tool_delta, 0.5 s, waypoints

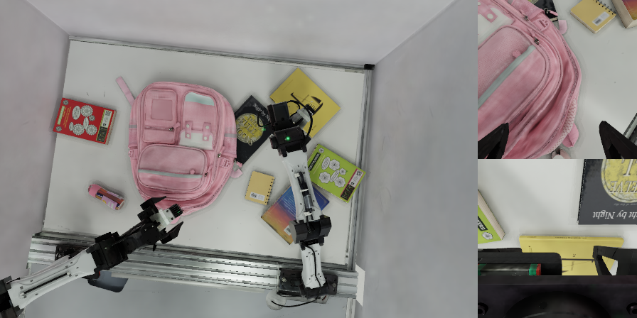R 160 1068 142, 24 94 24, -73 1 69, 91. L -227 1034 -125, 49 78 39, 54 8 -84, 96. Camera 1174, -1 100 4, 100 1 0

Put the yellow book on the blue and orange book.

R488518557496498502499 L500500500
